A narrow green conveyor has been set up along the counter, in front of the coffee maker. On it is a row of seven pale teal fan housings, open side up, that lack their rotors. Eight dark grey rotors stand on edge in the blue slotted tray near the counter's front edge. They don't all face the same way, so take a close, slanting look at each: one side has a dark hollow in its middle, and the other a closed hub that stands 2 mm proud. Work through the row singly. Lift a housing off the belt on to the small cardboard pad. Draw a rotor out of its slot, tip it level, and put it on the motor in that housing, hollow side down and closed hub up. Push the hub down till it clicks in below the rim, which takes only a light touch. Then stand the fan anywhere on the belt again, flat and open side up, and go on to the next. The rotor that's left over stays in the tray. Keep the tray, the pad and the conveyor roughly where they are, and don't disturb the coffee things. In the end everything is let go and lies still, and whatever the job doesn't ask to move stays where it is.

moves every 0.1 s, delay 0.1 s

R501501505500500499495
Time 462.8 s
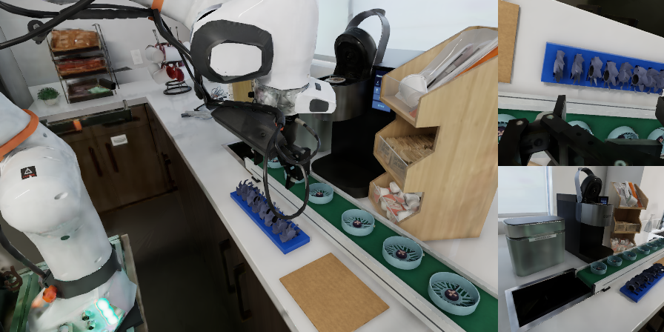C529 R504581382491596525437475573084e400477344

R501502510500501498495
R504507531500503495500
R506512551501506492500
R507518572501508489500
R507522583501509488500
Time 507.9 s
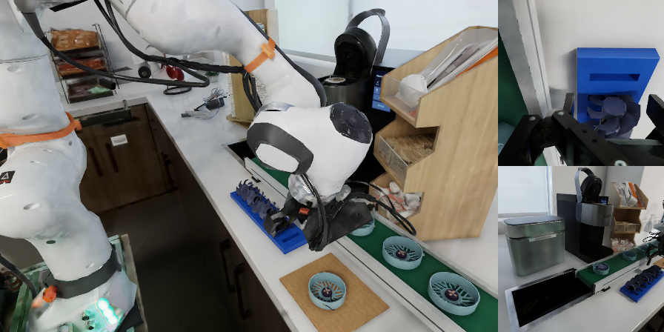C529 R510617383476588542412499452071e435480362

R496501502
R496501501
R496500501
R497499500
R498498499
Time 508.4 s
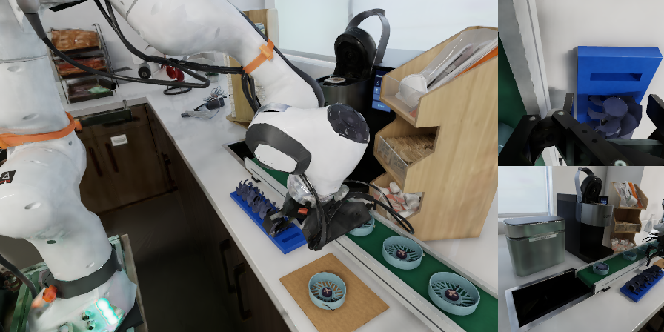C529 R509617384477588542412500452071e435480362

R499497499
R499497499
R499497499
R499498500
hold
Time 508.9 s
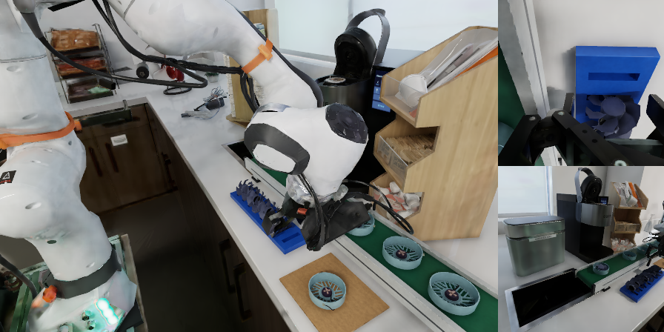C529 R509617384477588542412500452071e434480362

hold
hold
hold
hold
R500500499500500500460
R498500498500500500460
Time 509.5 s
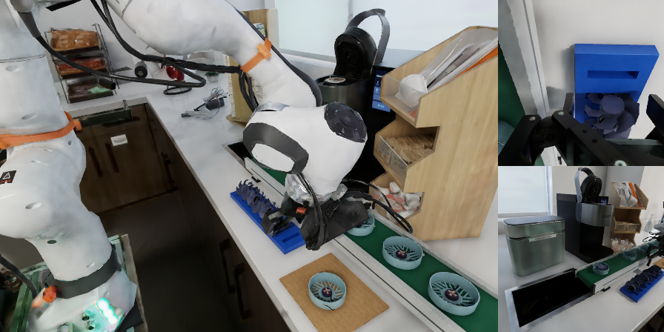C529 R509617384477588542412500452069e434480362

R498500498500500500460
R499500499500500500460
R499500499500500500460
R499500499500500500460
R499497500500500500460
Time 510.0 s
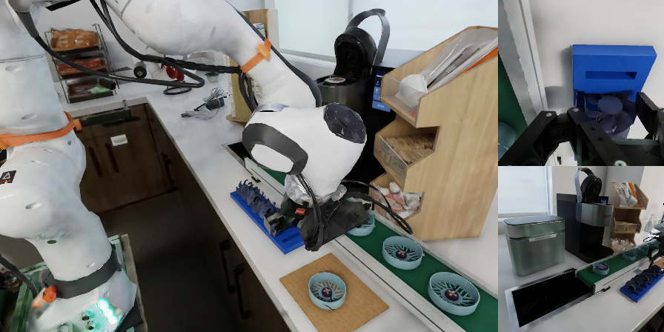C529 R508617384477588542412500452050e434480361

R500494500
R500481500
R499468499
R499458497498500500490
R498453495496500500490
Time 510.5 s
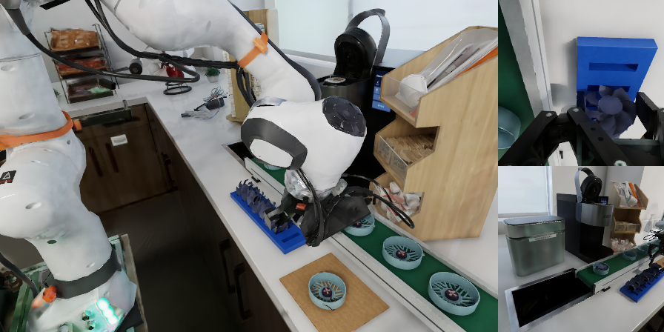C529 R509613384479588543412502452050e431479361

R501463487489501497490
R504476480483502494490
R507491470474502489490
R510502465468503485490
R512507462464503481490
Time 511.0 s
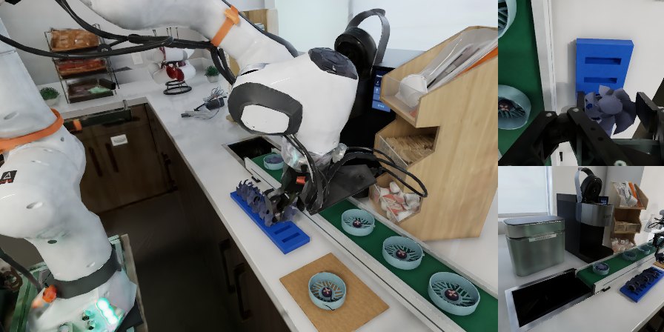C529 R512603377487595527413502451050e420476358

R514508462463503479490
R515507461463503478490
R516506459464503478490
R517506458465503478490
R519505457465503477490
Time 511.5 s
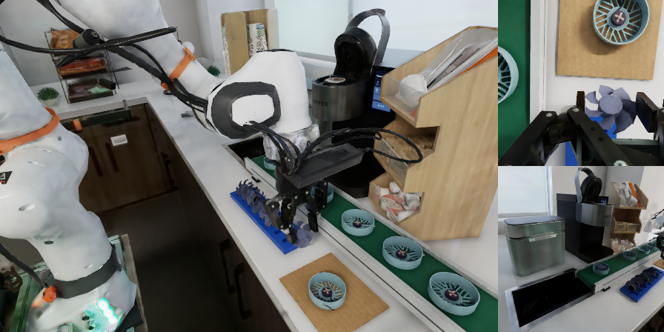C529 R517606362512597479413500451050e415475359

R521506458465502477490
R524508459464502477490
R524509461466502479490
R526509466469502480490
R526507476476502484490
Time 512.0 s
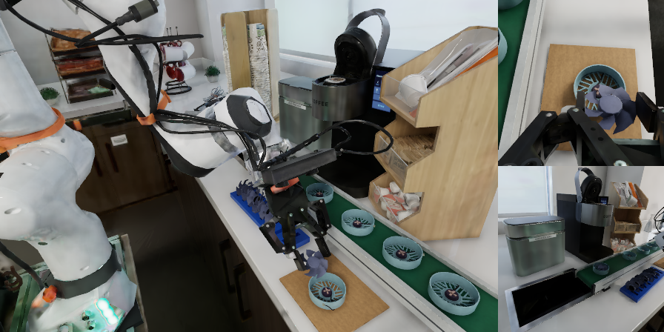C529 R520608345534571439413500451050e420476362

R526506484482501487490
R523507494490500491490
R519508499494500494490
R515508502497500496490
R513508503498500497490
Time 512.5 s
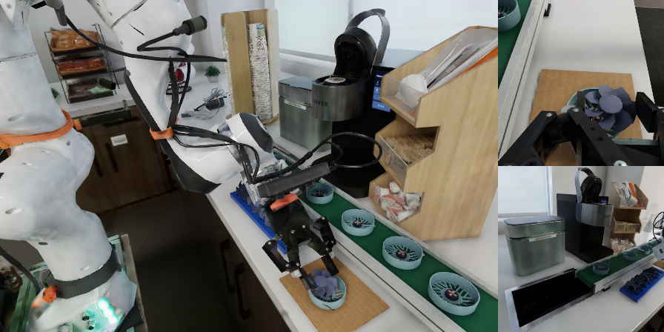C529 R522611339539557427412498452050e430479364

R513506504498499497490
R514504503498499497490
R515502503498500496490
R515501503498500496490
R515500503498500496490
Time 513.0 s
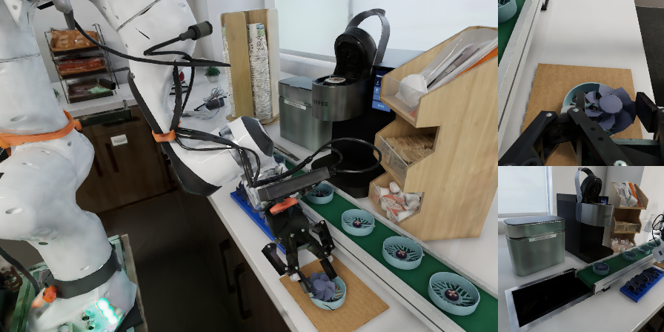C529 R521613339538557427412497452050e432479364

R515500503499500496490
R513501503499499496490
R509502502
R504502500
hold
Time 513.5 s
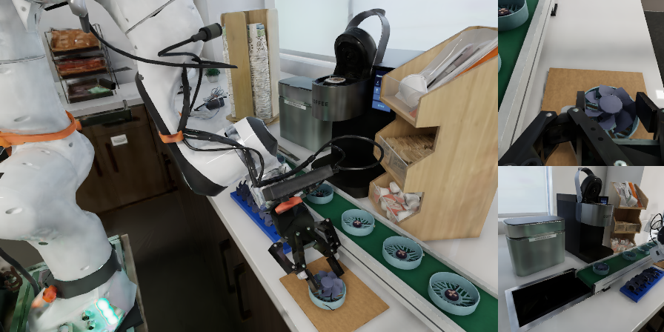C529 R525613340540554427413500451050e434480364

hold
R499498498
R499498499
R499498499
R499498500
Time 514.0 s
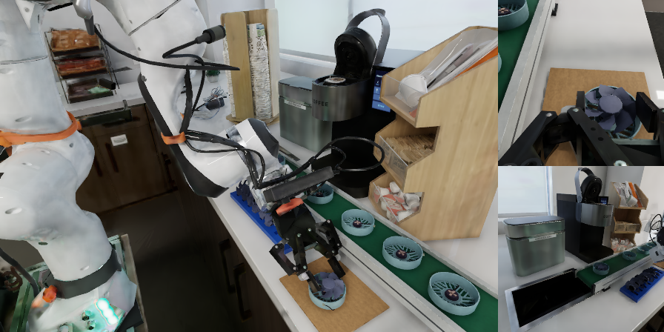C529 R525614340540554426412500452050e435481364

R499498500
R499498500
R499498500
R499498500
R499499501500500500514
R498500501500500500514
R498500501500500500514
R498500500500500500507
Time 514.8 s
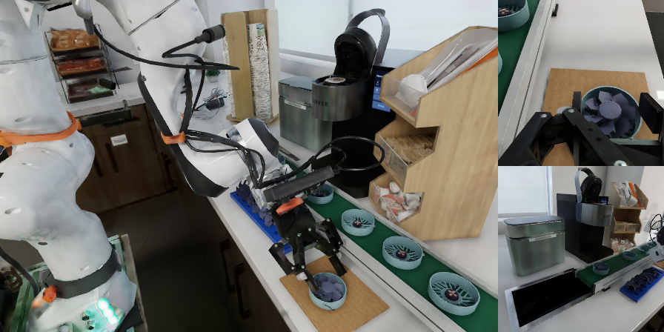C529 R525613340541554426412500452061e435481364

R498497500
R498494500
R498489500501500501500
R497485500502500502500
R496489500510500507500
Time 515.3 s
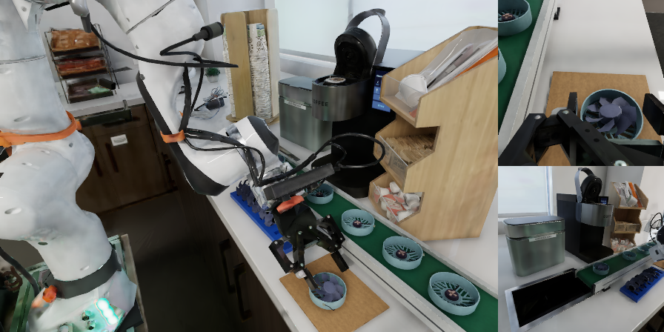C529 R526611340541554426413501451064e434480364

R494494500518501512500
R494498499527501517460
R496499498533500520460
R498499499536500520460
R501500500535499519460
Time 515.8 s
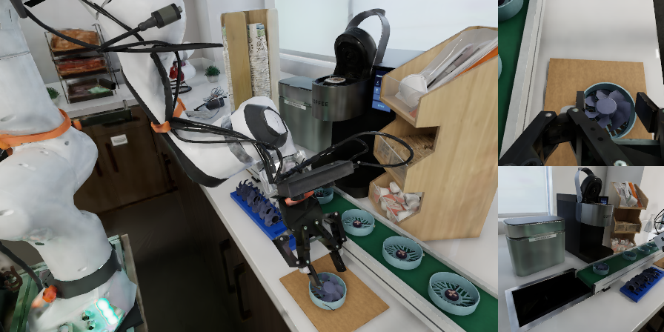C529 R525611340529578444412499453046e426477360

R503500502527498513467
R505502503525498512476
R504504504519498509486
R505504504524498512500
R505505504525498513500
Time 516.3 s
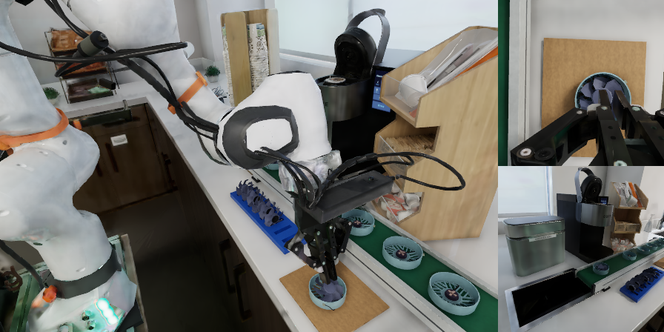C529 R524610340513596474412500453008e423477357

R505505503526498514500
R507507502518498511500
R508509503511498507500
R505514504506498505500
R502517505504498504500
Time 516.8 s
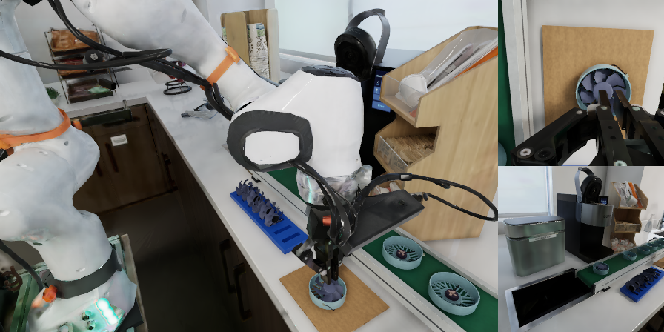C529 R524609340503600497412501453008e426477356

R501517504503499503500
R501517504503499503500
R501517504503499502500
R500518504
R500517504
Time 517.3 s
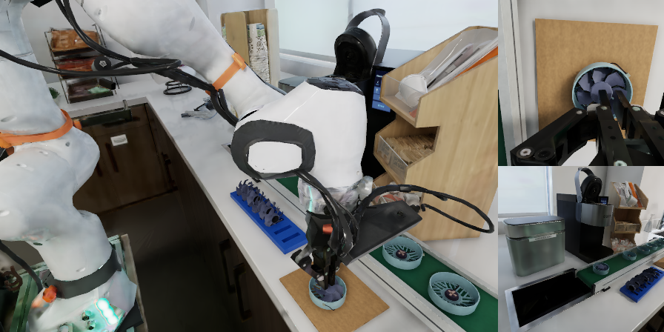C529 R523613341500600498412499452008e428478356

R499516504
R499513503
R500510503
R500508503
R501508503
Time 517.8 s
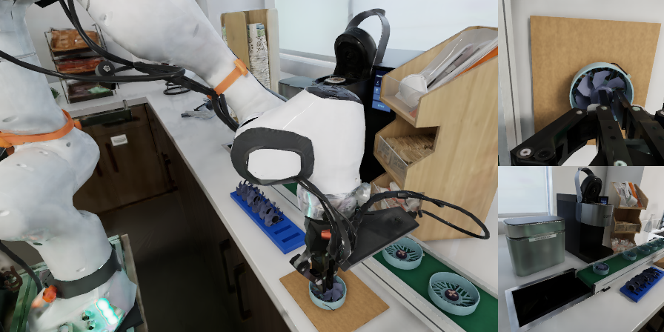C529 R522616341499600498412499452008e430479356

R502503503
R503497502
R505488501
R507480500
R507481500503500501540
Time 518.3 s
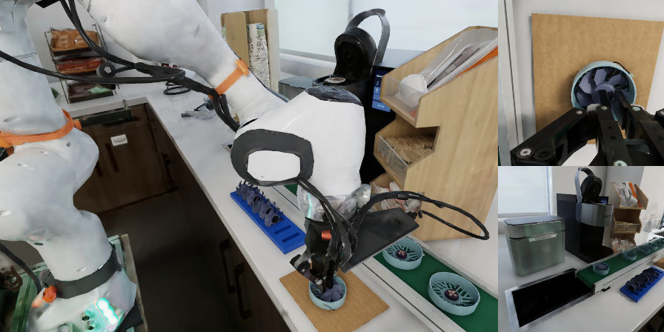C529 R523616341500600499413500452008e430479356

R504485500506500503540
R504492500512500506540
R505498500518499508540
R508501499520499509540
R511505497521499510540
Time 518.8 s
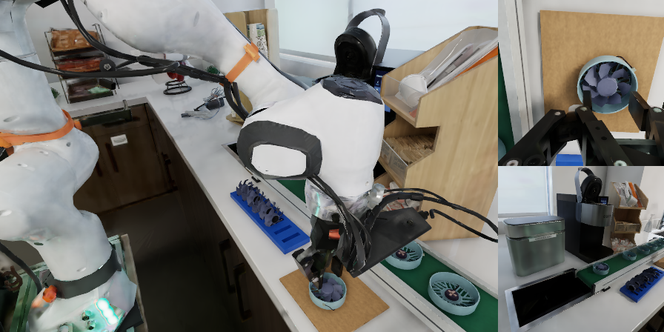C529 R523612342497599512412503452043e431479356

R511506496516499508535
R510506497511499506526
R508504499507499504517
R506501502504499503508
R504499502503499503500
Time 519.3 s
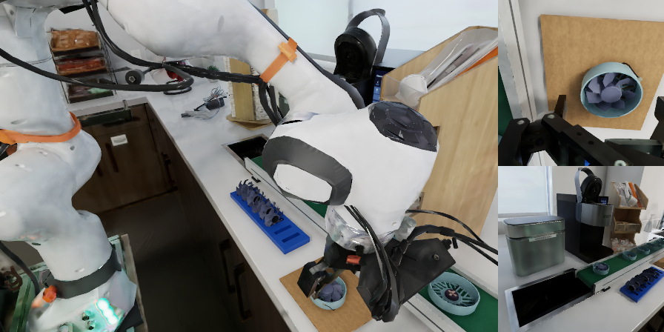C529 R525614341491596527412505453083e438482354

R503498502502499502500
R503498501502499502500
R503499501
hold
hold
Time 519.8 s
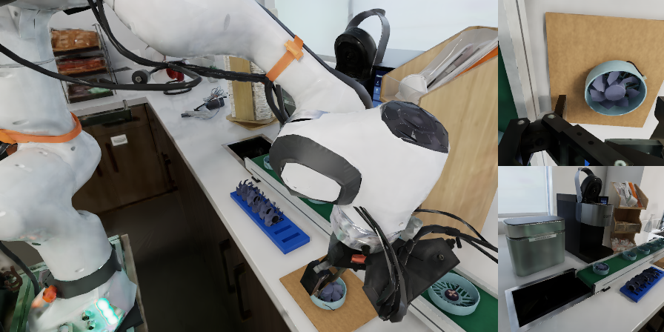C529 R526613341489595528412504452083e440483353

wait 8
R498500500
R498502501
R495507501501500502500
R492512501501500503500
R490517501501500504500
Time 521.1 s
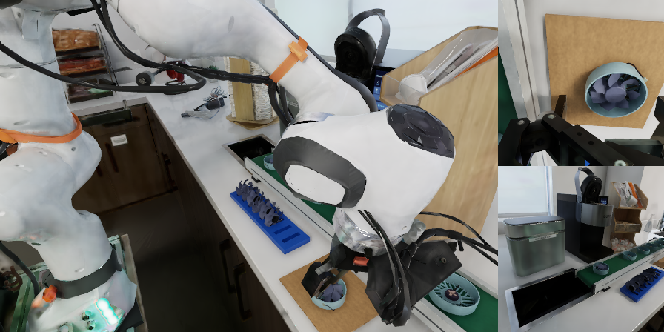C529 R526614341488595529412504452083e441483353

R490521501500500504500
R492518501500500504500
R494514501
R497508501
R499504501
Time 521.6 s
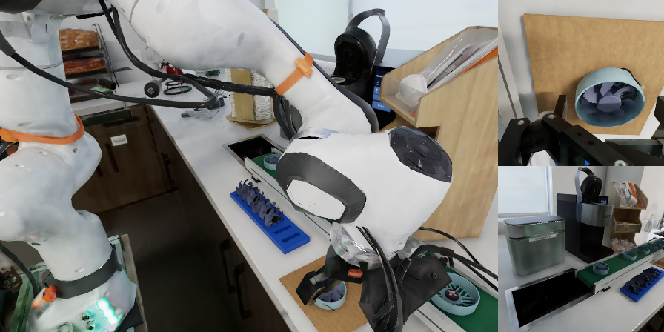C529 R523619342483594530412500452083e444485353

R500502501
hold
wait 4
R500502500500500500460
R500502500500500500460
R500501500500500499460
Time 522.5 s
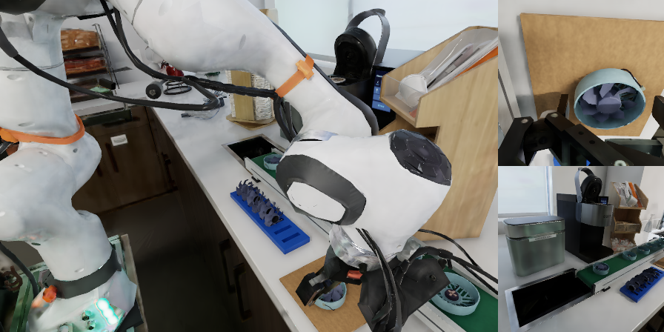C529 R523620342483594530412499452074e444485353

R501501500500500499460
R500496499500500499460
R500491499500500500460
R500470499500500500460
R500448499
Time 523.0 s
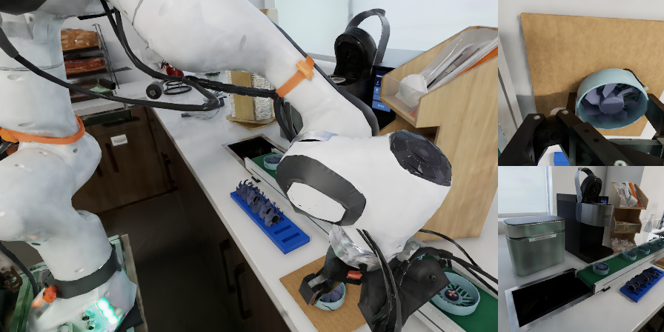C529 R523620342483594530412500452065e444485353

R498433505499503500490
R495425508498507500490
R490441528498518501490
R486460547498529502490
R482480567498539503490
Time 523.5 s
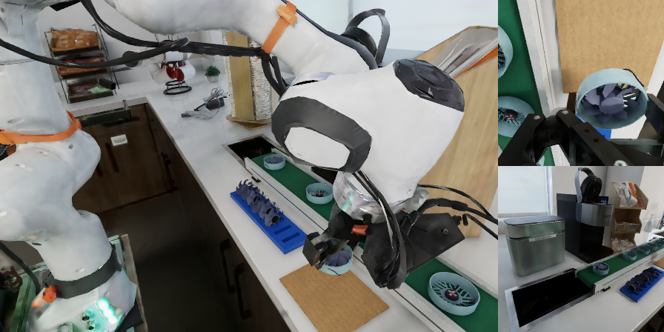C529 R526601347488594533408502460065e433480354

R481492581499546502490
R480497587499549501490
R480496588499551501490
R480495585499552500490
R481493583500553500490
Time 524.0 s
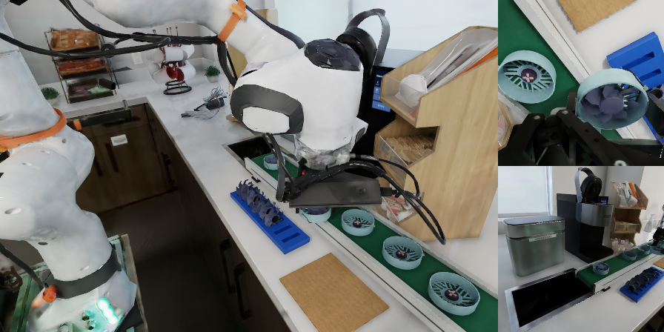C529 R524599379505594534401500515065e420476359

R482493578500551500490
R485493553500538500490
R488494547500535499490
R492494529500527499490
R494495533499529499490
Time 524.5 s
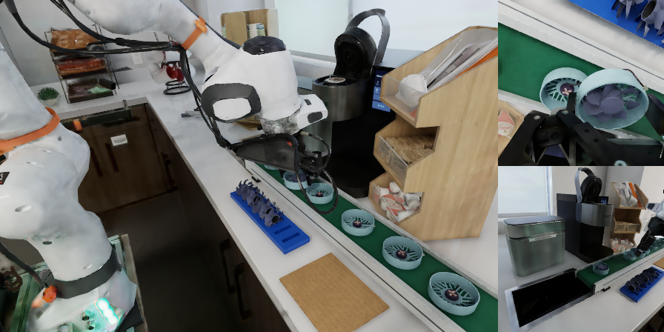C529 R520598407521594527422499563065e413475364

R494496526499523500490
R495496532498525500490
R497498527498522500490
R504505525499520498490
R511512525500517498490
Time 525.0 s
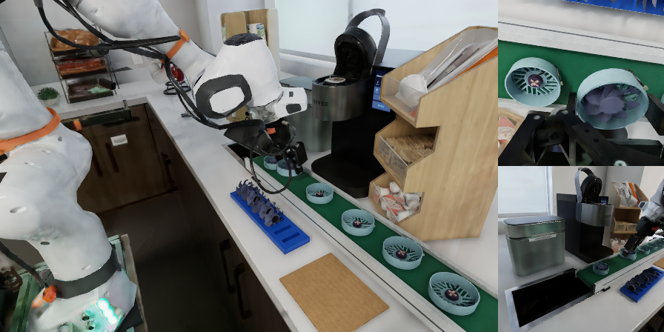C529 R518598421527594520443499582065e412476368

R518522519501512498490
R523529516502508498490
R520527510501504499490
R514522506
R508515503500502502490
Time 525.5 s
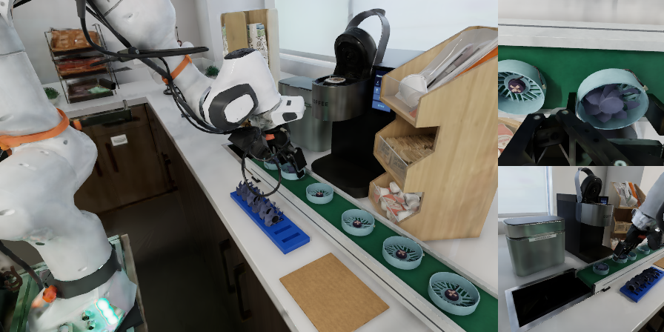C529 R521605426532593517453501588065e422477370

R505510502
R504505502
R503502501
R503500500
R504499500
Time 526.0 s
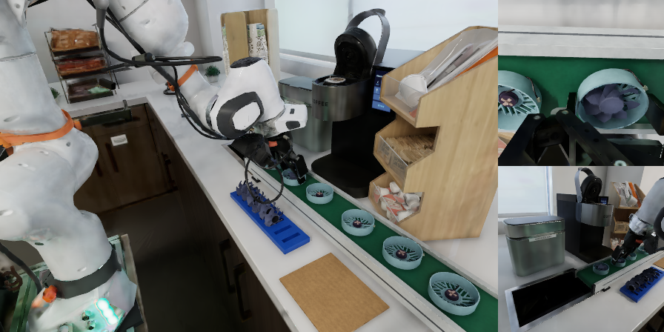C529 R522610427530594517453499588065e427478370

R504499500
R504499500
R504499500
R504499500
R503499500
hold
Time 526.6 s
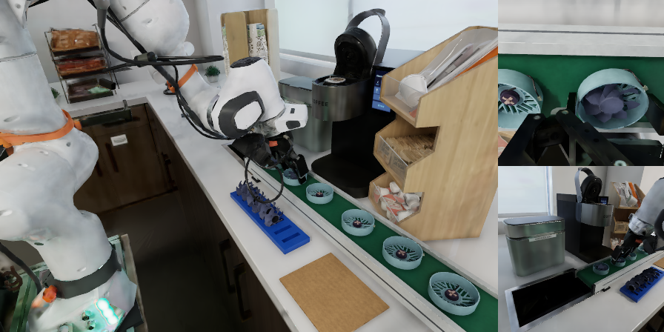C529 R522609427531594516454500589065e428478369

hold
hold
hold
hold
R499501500499500501515
R499502499499500501514
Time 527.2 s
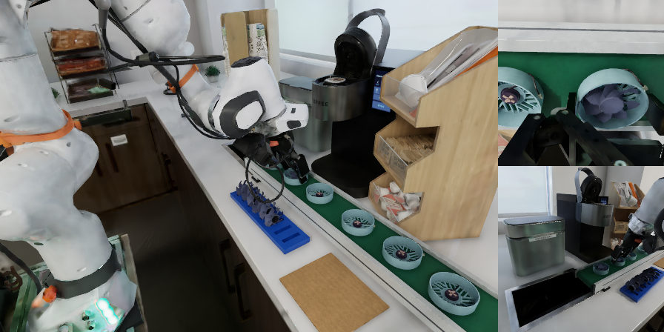C529 R523609427531594516454500589065e428479369

R499502499499500501515
R499502499499500501508
R499501499
hold
R499495499
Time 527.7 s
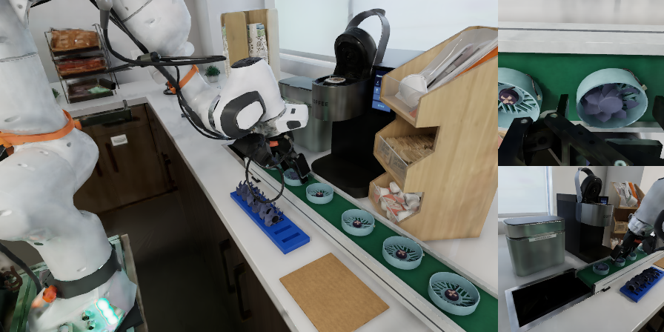C529 R523610427531594516454500589080e428479369

R499488499
R501478496
R503468492
R512473475500499499500
R521483459
R528495444500498497500
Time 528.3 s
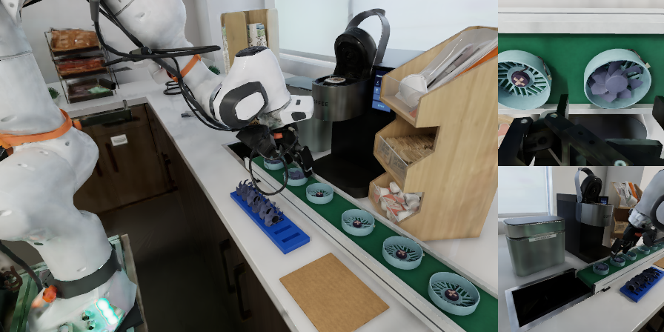C529 R526604425531594516455499589080e425478369

R533504436500498497500
R526505450500498497500
R519505468501498497500
R510503487
R505501497
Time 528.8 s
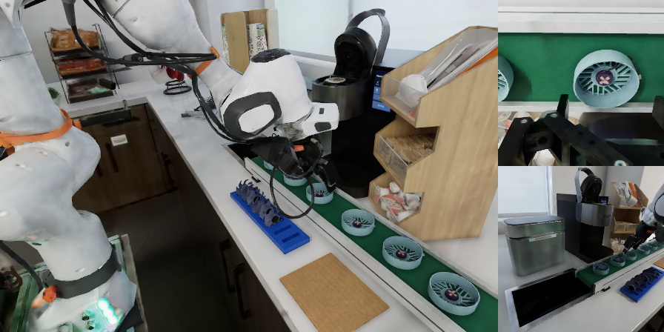C529 R536604406533593516456501590080e426478366

R503500500
R502499500
R502499500
R502499500
hold
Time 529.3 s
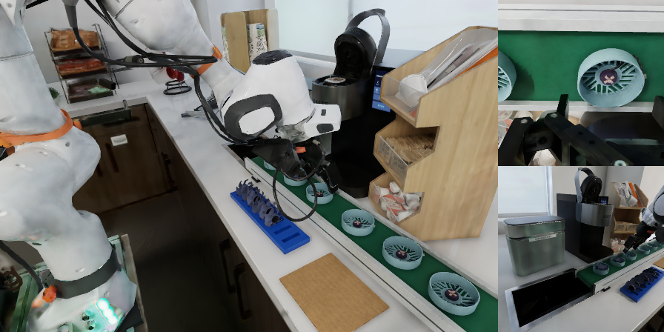C529 R536604406533593517455500589080e427478366

hold
hold
hold
hold
hold
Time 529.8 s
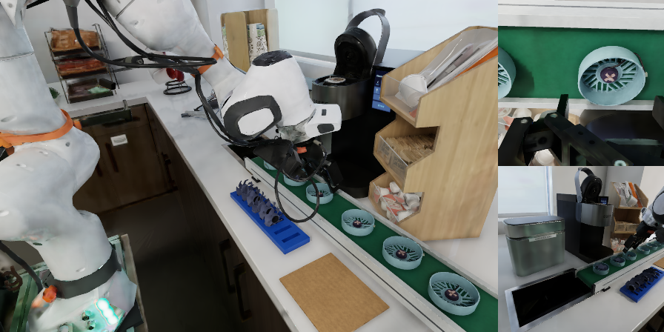C529 R537604406534592517454500589080e428478366

R498503499499500501500
R497505499
R495512498499500503500
R492519496498500504500
R492518496498500504500
R493516496498500503500
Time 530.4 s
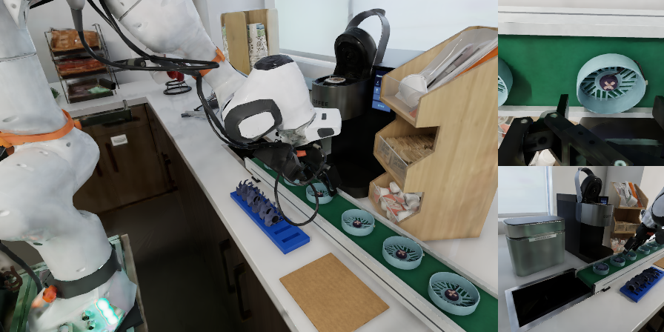C529 R536607406532593517454499589080e429479366

R496509497
R497504498
R498501499
hold
hold
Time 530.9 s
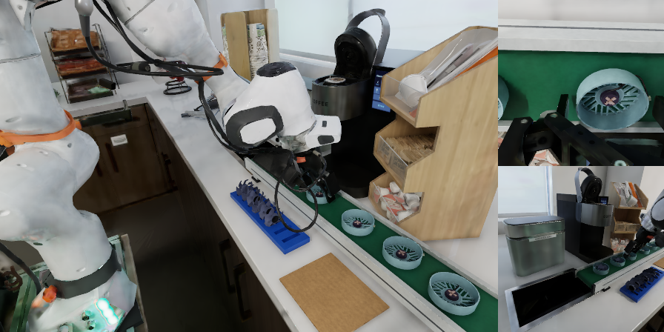C529 R535610405530594517453499588080e431479366

R499500498
R499500498
R499500498
R498500499499501500460
R499500499500501500460
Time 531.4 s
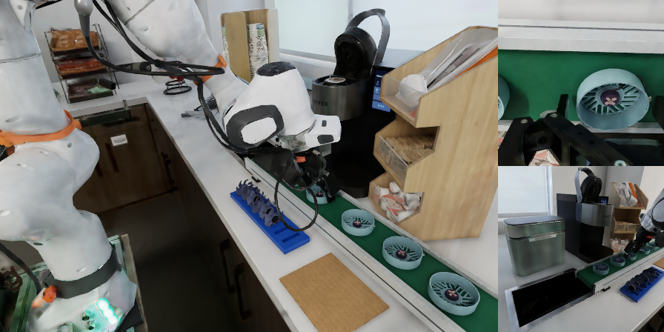C529 R535610405530594516453500588078e431479366

R499500499500501500460
R499500499500500500460
R497494499500500500460
R495489498500500500460
R490473495500500500460
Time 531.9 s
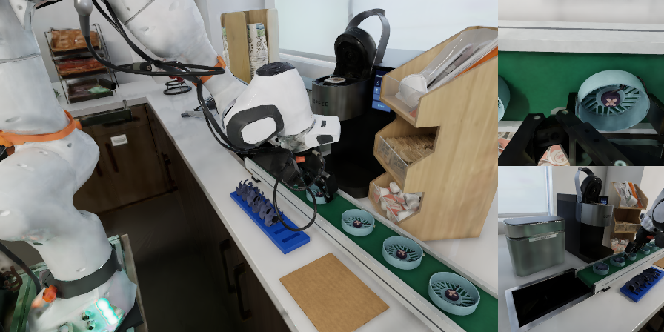C529 R535610405530594516454500589065e430479366

R485458492
R483457482500507501490
R482462472500514501490
R481477451500530501490
R482490433500544502490
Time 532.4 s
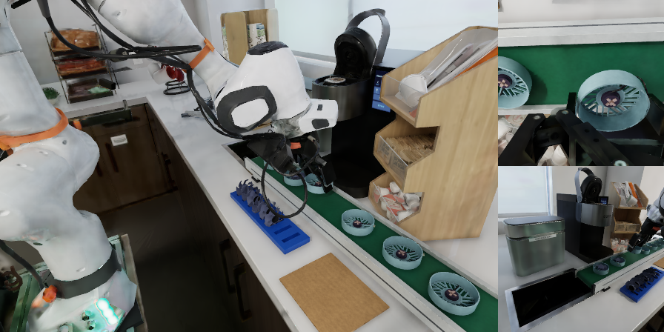C529 R533600400533594513463500593065e420476366

R482497418499554502490
R483500412499560502490
R484499411499562501490
R484498411498563501490
R486503414498562501490
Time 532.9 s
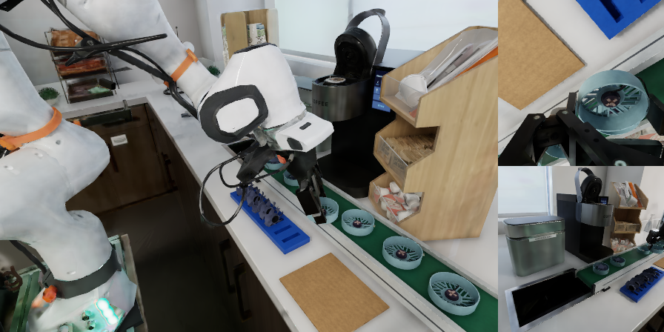C529 R528600370533594491533498595065e412476368

R489509416498561500490
R495525433498549499490
R503540450499538498490
R508545475501523499490
R512543492503512499490
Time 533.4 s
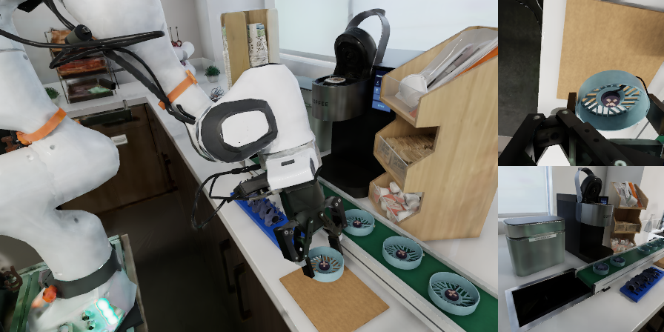C529 R523607341521592468583500555065e417476368

R514531502505506500490
R513520505504503500490
R511512505503501501490
R508508504
R507504502
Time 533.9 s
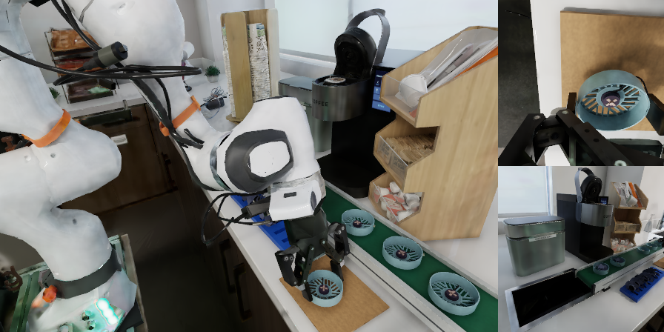C529 R523619341518594469587499549065e428478356

R507502500
R508500499
R508499499
R508499499
R508498499
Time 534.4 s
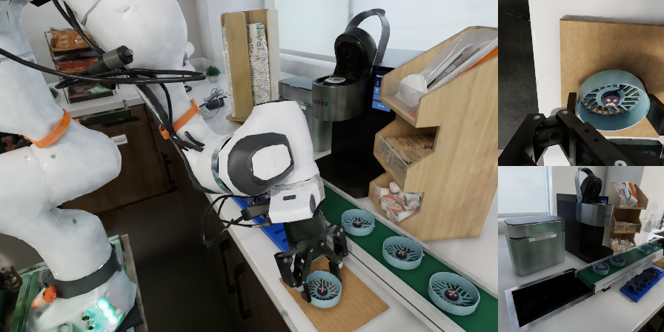C529 R522620341518594470587499549065e429478355

R507499499
R505500499
R502500499
hold
hold
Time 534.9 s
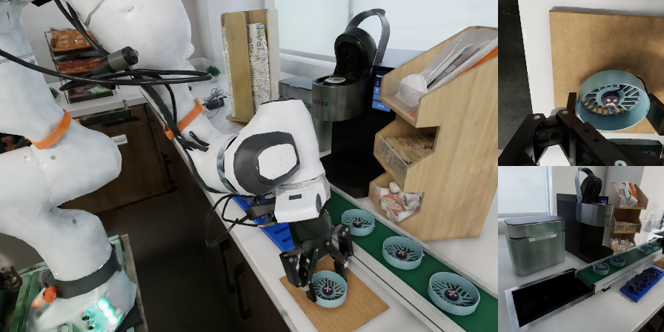C529 R525620341518594470587499548065e430479354

hold
hold
R498502500500500502515
R497504500500500502515
R498504501500500502515
